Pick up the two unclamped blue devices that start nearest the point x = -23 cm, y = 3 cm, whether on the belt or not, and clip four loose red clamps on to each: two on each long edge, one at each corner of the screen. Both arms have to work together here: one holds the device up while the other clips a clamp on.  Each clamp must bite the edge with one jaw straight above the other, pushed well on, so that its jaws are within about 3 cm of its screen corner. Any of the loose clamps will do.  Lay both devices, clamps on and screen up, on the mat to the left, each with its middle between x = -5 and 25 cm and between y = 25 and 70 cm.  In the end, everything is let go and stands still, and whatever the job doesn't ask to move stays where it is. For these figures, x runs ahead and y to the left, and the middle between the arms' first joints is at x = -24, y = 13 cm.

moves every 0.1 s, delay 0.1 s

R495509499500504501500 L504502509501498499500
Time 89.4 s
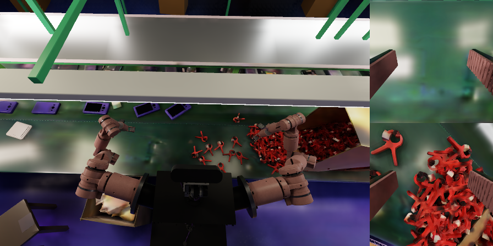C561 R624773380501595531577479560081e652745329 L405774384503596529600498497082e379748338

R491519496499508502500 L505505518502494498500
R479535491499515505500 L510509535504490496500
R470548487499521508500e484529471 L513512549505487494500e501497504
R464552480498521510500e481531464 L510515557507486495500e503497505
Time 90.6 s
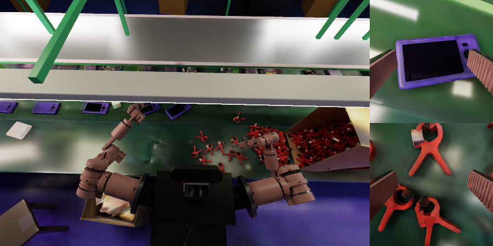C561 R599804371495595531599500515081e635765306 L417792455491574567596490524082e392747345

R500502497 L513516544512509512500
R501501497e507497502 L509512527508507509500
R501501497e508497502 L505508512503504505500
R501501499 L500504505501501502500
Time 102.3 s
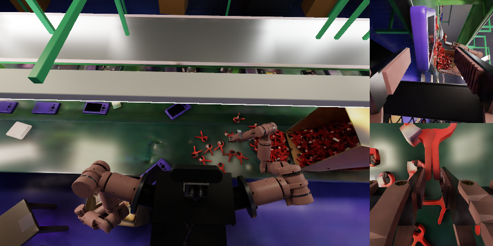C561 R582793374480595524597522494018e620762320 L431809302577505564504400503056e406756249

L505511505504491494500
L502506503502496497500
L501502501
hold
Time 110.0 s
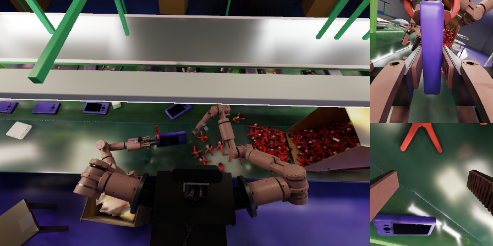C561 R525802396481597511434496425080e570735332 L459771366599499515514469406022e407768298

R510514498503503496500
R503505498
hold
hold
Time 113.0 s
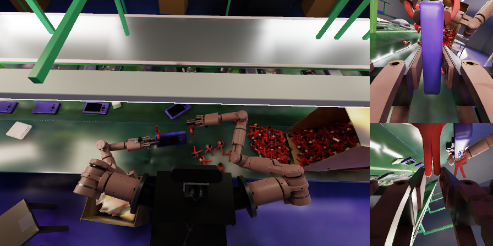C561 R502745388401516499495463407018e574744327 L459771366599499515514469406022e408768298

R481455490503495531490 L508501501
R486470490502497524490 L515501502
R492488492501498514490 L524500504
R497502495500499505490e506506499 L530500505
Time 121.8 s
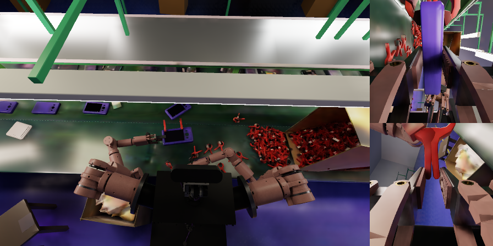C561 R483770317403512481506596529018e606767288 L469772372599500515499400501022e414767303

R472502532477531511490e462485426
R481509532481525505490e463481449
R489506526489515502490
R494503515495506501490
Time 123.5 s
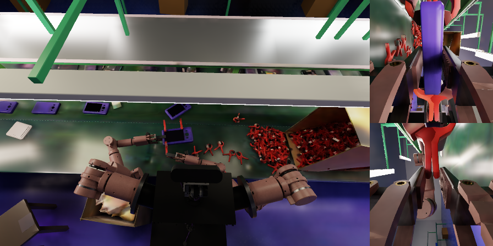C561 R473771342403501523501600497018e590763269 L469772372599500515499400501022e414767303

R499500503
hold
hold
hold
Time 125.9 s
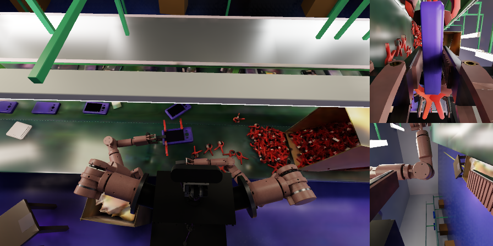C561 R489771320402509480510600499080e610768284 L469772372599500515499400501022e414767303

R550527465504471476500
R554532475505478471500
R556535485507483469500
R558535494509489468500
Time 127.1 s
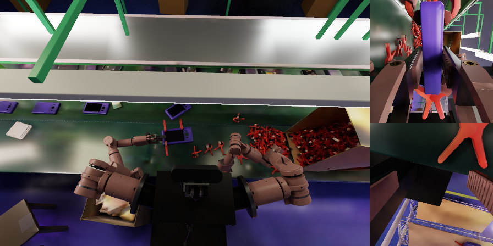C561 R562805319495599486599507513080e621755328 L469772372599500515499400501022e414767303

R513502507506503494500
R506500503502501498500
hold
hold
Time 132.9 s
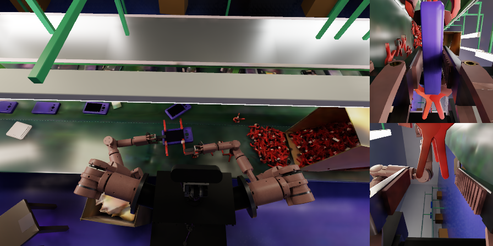C561 R500772346401501483500600504067e606768301 L469772372599500515499400501022e414767303

R500500500500500500514
hold
hold
hold
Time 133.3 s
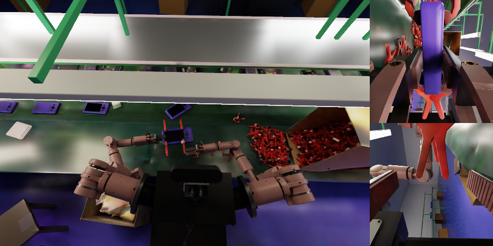C561 R500772346401500483500600504080e607768300 L469772372599500515499400501022e414767303

hold
R501500500
R502500499
R511501499500501499500
R519501499501501499500 L498500500
R524506513507504496460 L484503500500496501490
R526510528511507493460 L471506501499492502490
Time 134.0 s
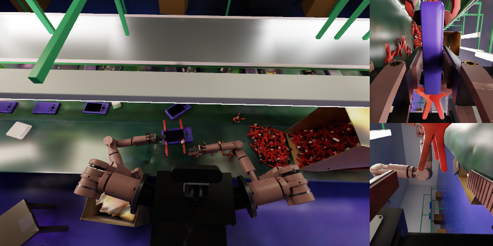C561 R507772347401503486502600508072e611768300 L467772372599500517500400501022e413767301

R524513546515510490460 L453509500498487503490
R521516559519511488460 L439511500497483504490
R521516564520511486463 L433513500497481504490
R521515564520510485476 L432513500497481504490
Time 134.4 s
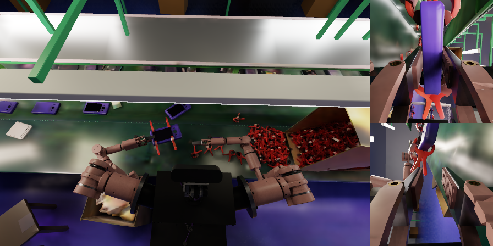C561 R517779370403523505523592530006e617767305 L443776373592505539504400504022e408768293

R520515564520509484495 L432513499497482504490
R520515563519508483500e499492523 L432512499497482504490
R520515563519507482500e496490525 L432512500497481504490
R520514565518507482500 L431512499497481503490
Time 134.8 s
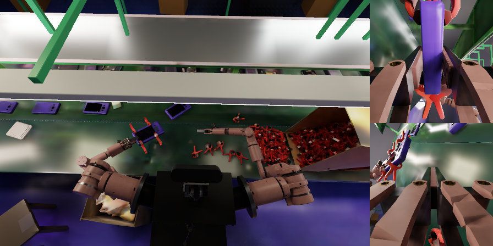C561 R527786398413543526550571550000e618763316 L414781374577512562508401510022e400768285

R520514564517506480500 L431512499498482503490
R520514563517505479500 L431512499498482504490
R520513563516504479500 L435513499498482503490
R520514562514504479500 L438514499498483502490
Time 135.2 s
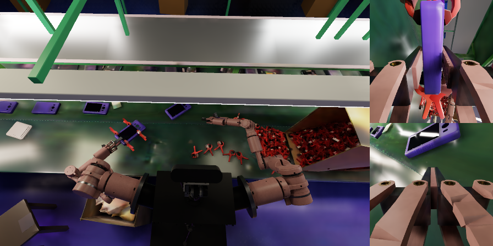C561 R535792422430557543570542558000e617758326 L389786375559517579509401515022e395767281

R515510550511503483500 L455520499498488502490
R511507538508502486500 L470525499499492502490
R506504521505501492500 L486526500499496500490
R501500508502500498500 L497524500
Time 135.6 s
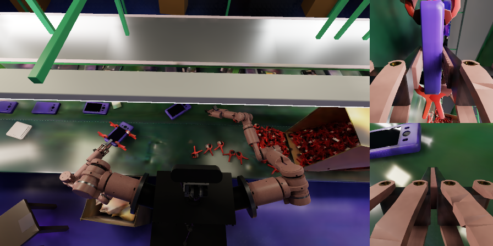C561 R543796442448565555580514559000e612751336 L371797375544521587509402519022e392766280

R500500502 L500516500
L500509500
L500506500497500501523
L500505500495500503523
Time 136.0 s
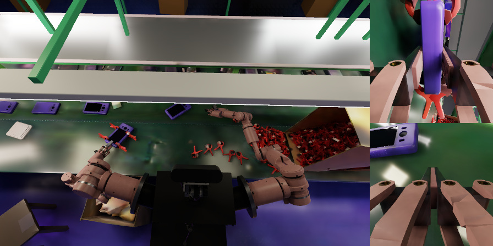C561 R543797442448565555580514559000e612750336 L371801375545522587510402520024e391766280

L499508499492500504520
L499508498490500505505
L500507498491500505500
L500506499493500504500
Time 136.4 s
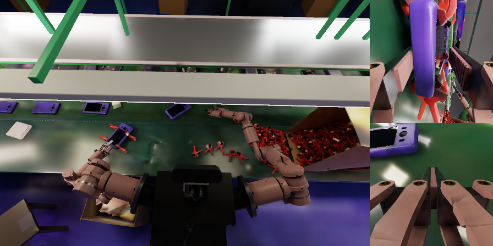C561 R543797442448565555580514559000e612750336 L371804375543535583516406532044e392766280

L500504500496500502500
L500502500
hold
hold
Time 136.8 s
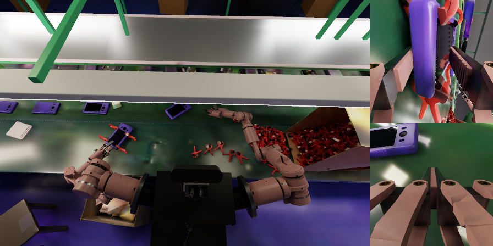C561 R543797442448565555580514559000e612750336 L371805375542539582518408535044e393766279

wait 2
L498500496
L496500492
L493497485
L491493481
L492480482
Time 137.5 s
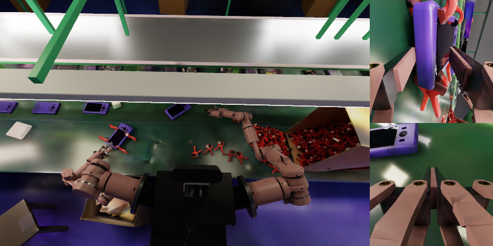C561 R543797442448565555580514559000e612750336 L368804370542539582518408535044e392766276

L493468485
L504461498499501503460
L515458511499502504460
L530466527501503506467
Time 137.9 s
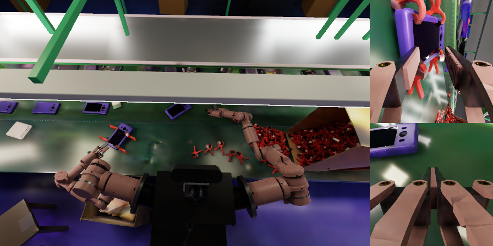C561 R543797442448565555580514559000e612750336 L369788368542541581520409536014e393765275

L540475537501503508486
L547483543501503508500
L550489546501504508500
L552494547501505508500
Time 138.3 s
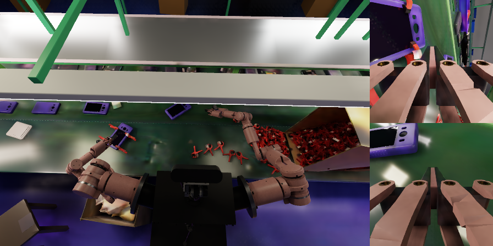C561 R543797442448565555580514559000e612750336 L389781385541546579533412534000e403767285

L552497547501505508500
L552501548501504508500
L552502548501504508500
L554504547500505507500
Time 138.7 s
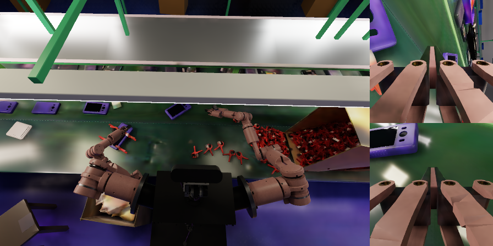C561 R543797442448565555580514559000e612750336 L410782404538551577547417531000e419766299

L553506546500506507500
L553508546501506507500
L552509546501505508500
L552511545500505508500e510493518
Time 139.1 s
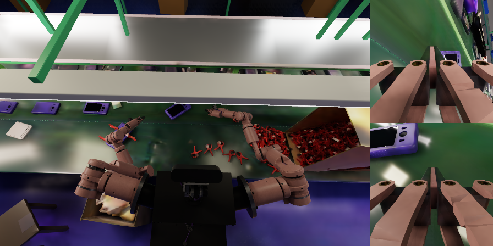C561 R543797442448565555580514559000e612750336 L431786423537555575558423527000e432761309

L552510545500505507500e499495520
L550513544500506508500
L550513545500506508500
L547511544500505508500
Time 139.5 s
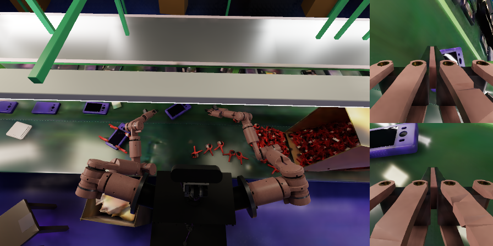C561 R543797442448565555580514559000e612750336 L454792442537559572568430522000e435757319

L545510542500505507500e493484537
L538507535500504506500e488486534
L528507527500504506500
L518503517500503503500
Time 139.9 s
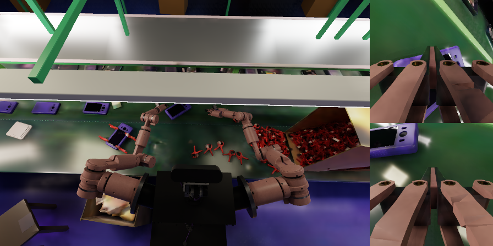C561 R543797442448565555580514559000e612750336 L471797456535562570575437518000e434751331

L508500508
L502500503
hold
hold
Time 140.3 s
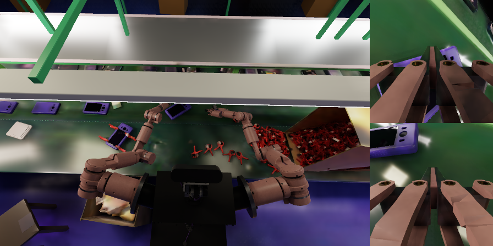C561 R543797442448565555580514559000e612750336 L472797458536563569576437517000e433748336

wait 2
L502503505
L504507510
L507512517
L510517522
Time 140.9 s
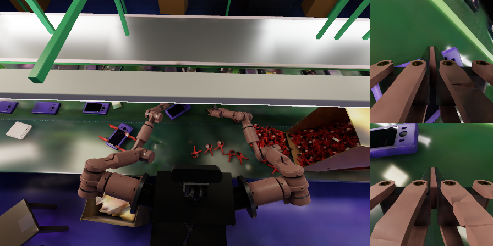C561 R543797442448565555580514559000e612750336 L474800462536563569576437518000e433744340

L507518519
L504520513
L502516507
L501511502
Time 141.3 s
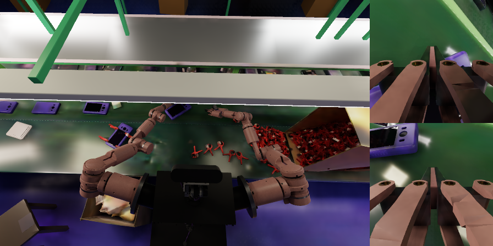C561 R543797442448565555580514559000e612750336 L477809467536563569576438518000e431736348

L503506499501501501500
L505502497
L510500494501502501500
L514500492501502501500
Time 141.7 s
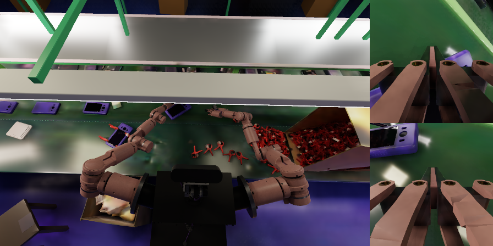C561 R543797442448565555580514559000e612750336 L479809467536562570577438515000e432735349

L517500491501502501500
L518500490501503501500
L518500490501503501500
L518500490501503501500
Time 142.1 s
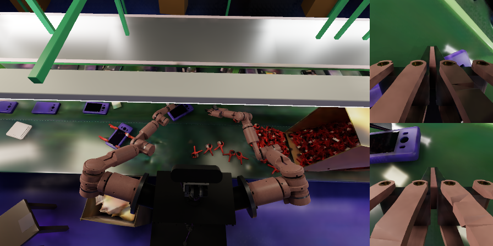C561 R543797442448565555580514559000e612750336 L486808463538561570579439510000e435738345

L519499490502503501500
L519500491502503501500
L518501490501503501500e502506494
L518499490501503501500e501507494
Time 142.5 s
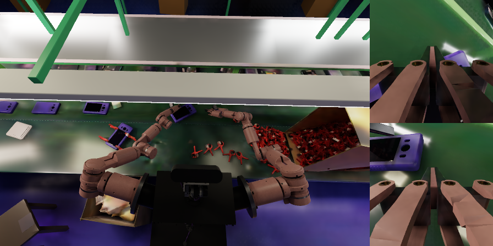C561 R543797442448565555580514559000e612750336 L494807459540559570580440505000e437740342

L518501489502503502500
L518500490502503501500
L519501490501503501500
L518500490501503501500
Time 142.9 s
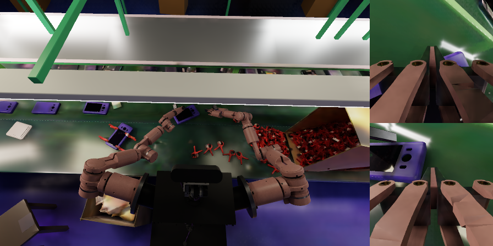C561 R543797442448565555580514559000e612750336 L501807455541558570581442500000e439741339

L515498492501503501500
L511497496
L504488500501501500500
L500479503e491508500
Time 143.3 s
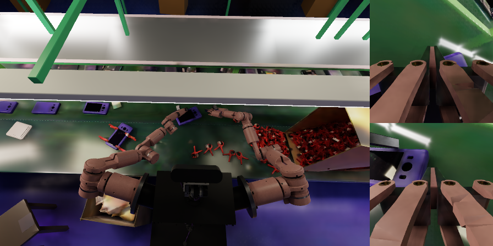C561 R543797442448565555580514559000e612750336 L505805453543558569582443497000e440743337

L497479495502502500500e487519490
L493483485504504503500
L489494470506503503500
L487501459509504503500
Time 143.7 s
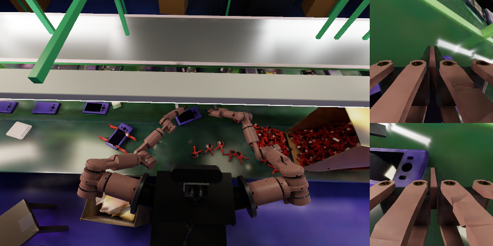C561 R543797442448565555580514559000e612750336 L503796448545554572583445490000e435752329

L481509450508503503500e472541445
L477508448508502502500e467536444
L469510447508501503500
L463509449507499503500
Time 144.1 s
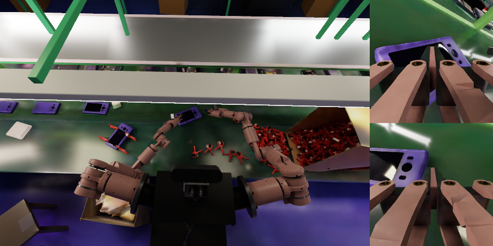C561 R543797442448565555580514559000e612750336 L493798427545546577584450480000e426765306

L465508458505497503500
L469507467504497502500
L483504482502498501500e485503477
L493504492e487502494
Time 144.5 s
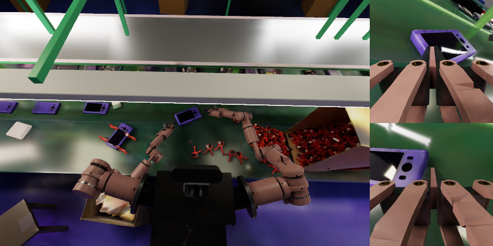C561 R543797442448565555580514559000e612750336 L480800414541542581586453481000e420769288

L498500498
hold
hold
hold
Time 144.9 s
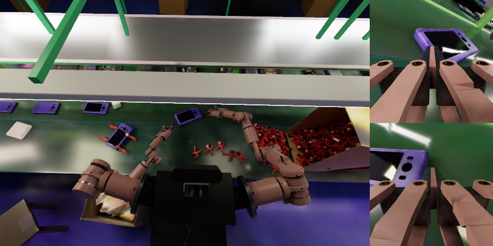C561 R543797442448565555580514559000e611749337 L480800414541541581587454480000e417770289

hold
R496504504 L501502505
R491507507500501500500 L502504511499501499500
R483512512500503500500 L503507521497503498500e485501532
R477517516500504500500 L504510529497504498500
R479519512 L503511526498503499500
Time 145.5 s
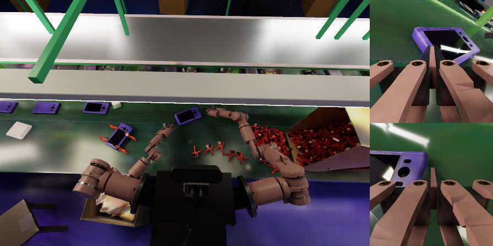C561 R536803447450565557582513556000e605746339 L482804421545544578585451478000e414770297

R484519509499501500500 L502514520498502499500
R492517505 L502514511
R495512501 L501512504
R498508499 L501508501
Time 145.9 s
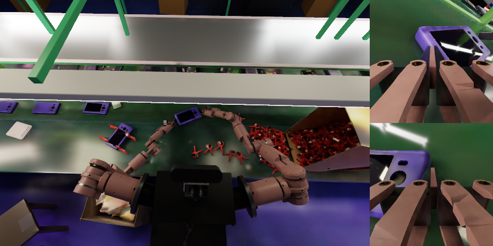C561 R533810450451566557582513555000e597741342 L483810426547545576584450478000e413769305

R496503498 L502503501
R496499498 L504499502
R495498497 L505497503
R495496497 L505496503
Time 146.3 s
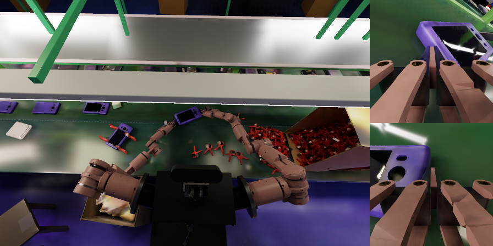C561 R532810450452565558583512555000e597741342 L483810427546545576584451479000e414769305

R495494497 L504495501
R494490495 L501489497
R493487492 L499485493
R490484486500498502500 L496483486501501499500
